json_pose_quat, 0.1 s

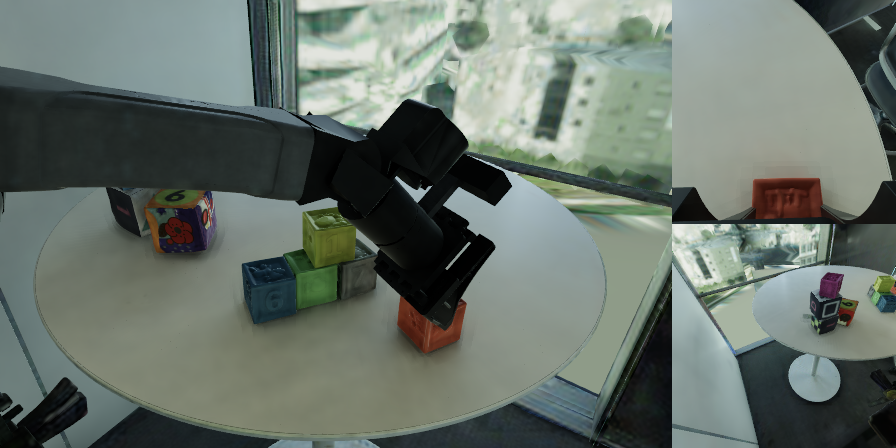R 545 -281 39, 61 -32 -73, -46 -89 0, 45. Camera 149 -409 374, 73 48 -49, 56 -83 2
{"arm": {"position": [0.545, -0.281, 0.039], "rotation": [0.088, 0.904, -0.220, 0.357], "gripper": 0.045}}

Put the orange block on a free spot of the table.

{"arm": {"position": [0.547, -0.284, 0.040], "rotation": [0.089, 0.902, -0.221, 0.361], "gripper": 0.033}}
